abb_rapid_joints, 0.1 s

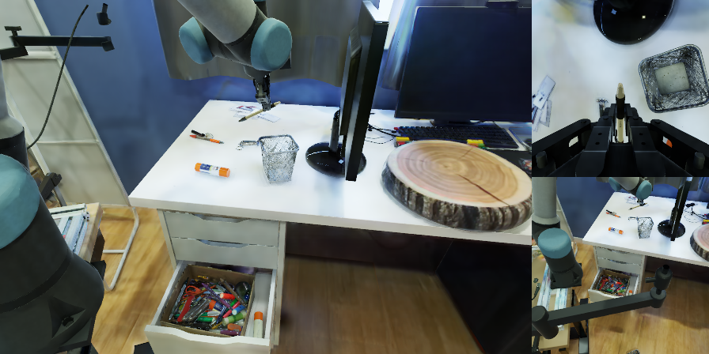R joints -153 -74 115 -153 -81 49, 450 422 207, 25 29 -92, -30 -88 -36, 10. Camera 237 -313 490, 23 79 -57, 96 -27 1
MoveAbsJ [-152.8,-73.7,115.3,-152.5,-81.5,48.9], vmax, fine, tool0;
g_MoveTo 9.9;

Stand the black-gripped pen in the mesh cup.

MoveAbsJ [-155.7,-80.9,121.7,-160.0,-86.2,41.2], vmax, fine, tool0;
g_MoveTo 0.0;
